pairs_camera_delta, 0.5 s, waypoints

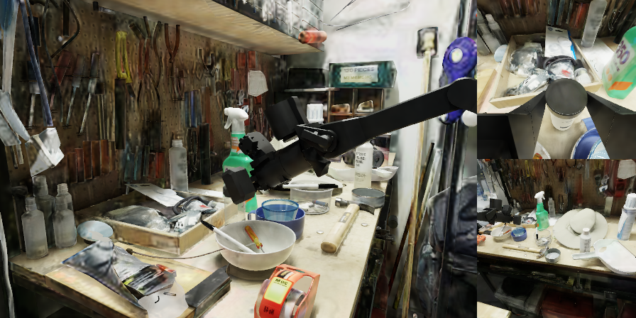R -6 66 681, -69 41 60, 60 -15 79, 45. Camera 290, -1 -98 -19

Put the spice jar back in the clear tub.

position x=+16 y=-69 z=+1 rotation rx=-0.1 ry=+2.2 rz=+0.1 grip=-15
